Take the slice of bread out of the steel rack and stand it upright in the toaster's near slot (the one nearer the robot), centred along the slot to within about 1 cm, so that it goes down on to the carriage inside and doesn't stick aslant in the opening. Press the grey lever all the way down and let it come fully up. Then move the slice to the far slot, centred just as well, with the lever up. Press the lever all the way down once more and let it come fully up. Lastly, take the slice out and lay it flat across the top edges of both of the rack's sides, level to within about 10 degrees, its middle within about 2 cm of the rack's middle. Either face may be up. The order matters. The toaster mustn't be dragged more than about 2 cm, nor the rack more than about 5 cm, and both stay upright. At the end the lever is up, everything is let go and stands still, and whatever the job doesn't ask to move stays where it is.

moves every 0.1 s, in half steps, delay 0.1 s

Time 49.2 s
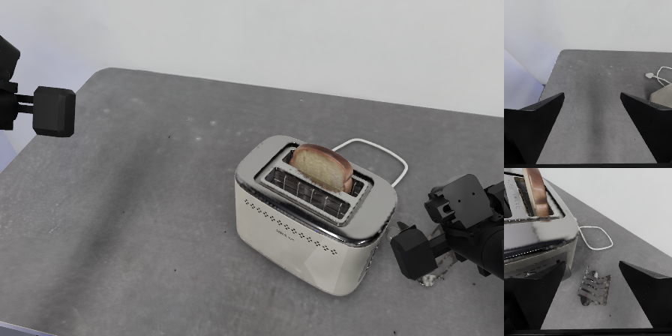C546 R568618342484557581589473537084 L424586366512564576599501484086

R500530500
R500530500
R500530500
R500530500
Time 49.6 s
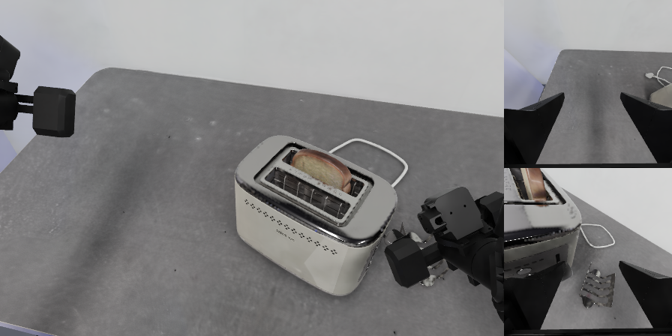C546 R568623342484556581589472536084 L424586366512564576599501484086

R500530500
R500530500
R500530498
R500530498
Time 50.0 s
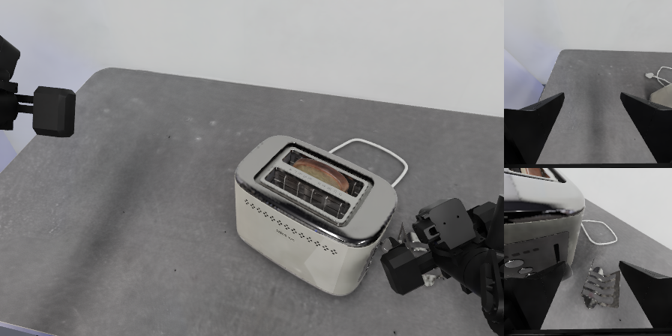C546 R568629342484556581589472536084 L424586366512564576599501484086

R500528498
R500526500
R500520498
R500516498
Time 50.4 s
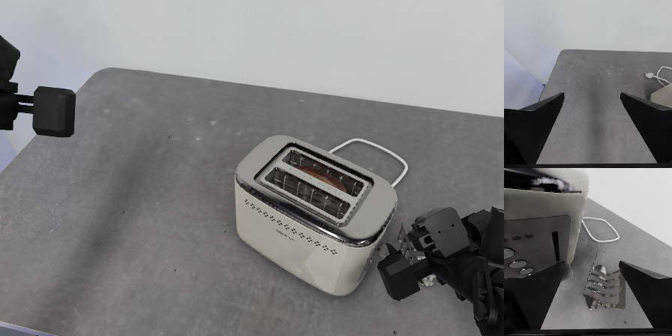C546 R568632342484555582589472536084 L424586366512564576599501484086

R500514498
R499512496
R499496496
R501482496
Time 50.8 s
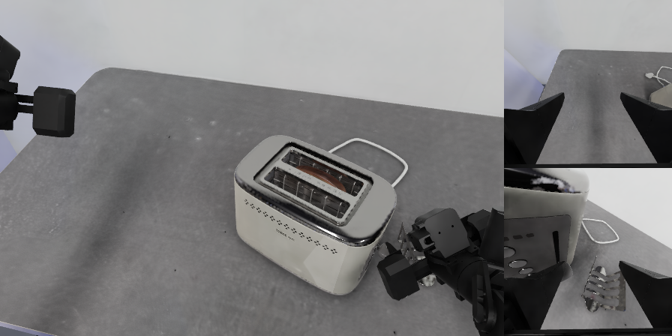C546 R568632343484554583589472536084 L424586366512564576599501484086

R501458498
R500440498
R501428498496498499500
R501426496491496498500
